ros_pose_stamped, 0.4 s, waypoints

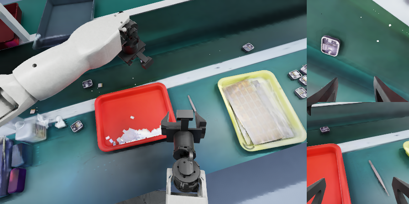R 443 -240 129, 92 2 -38, 3 -100 2, 89. L 701 -33 103, 21 9 -97, -77 63 -11, 47. Camera 227 -199 677, 43 10 -90, 7 -99 -7
right_pose: {position: {x: 0.4430, y: -0.2402, z: 0.1289}, orientation: {x: 0.831, y: 0.016, z: 0.556, w: 0.001}}
right_gripper: {position: 0.0890}
left_pose: {position: {x: 0.7009, y: -0.0334, z: 0.1030}, orientation: {x: -0.428, y: 0.896, z: -0.005, w: 0.115}}
left_gripper: {position: 0.0474}

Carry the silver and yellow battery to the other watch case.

right_pose: {position: {x: 0.4430, y: -0.2402, z: 0.1291}, orientation: {x: 0.831, y: 0.016, z: 0.556, w: 0.001}}
left_pose: {position: {x: 0.6640, y: 0.1152, z: 0.0852}, orientation: {x: -0.556, y: 0.817, z: -0.024, w: 0.152}}
left_gripper: {position: 0.0470}
